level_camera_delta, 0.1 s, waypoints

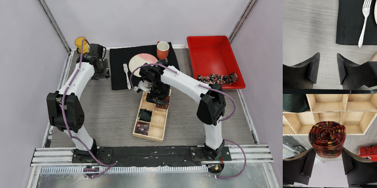R 109 781 395, 5 100 -3, 24 2 97, 60. L -234 765 540, -9 86 50, 98 0 18, 40. Camera 911, -1 87 48, 100 2 0

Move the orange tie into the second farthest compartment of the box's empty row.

R497503499503499505469 L500500501500500501499
